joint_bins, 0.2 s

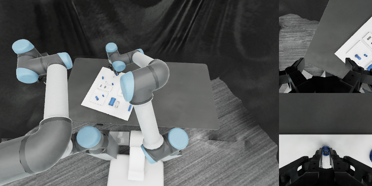R joints -155 -53 87 -124 -90 44, 556 164 38, 0 0 -100, -31 -95 0, 14. L joints -161 -104 113 -98 -90 -6, 320 500 274, 0 0 -100, 42 -91 0, 85. Camera -164 -27 1056, 46 0 -89, 2 -100 1

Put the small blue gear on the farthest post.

128 128 128 128 128 128 10 128 128 128 128 128 128 255
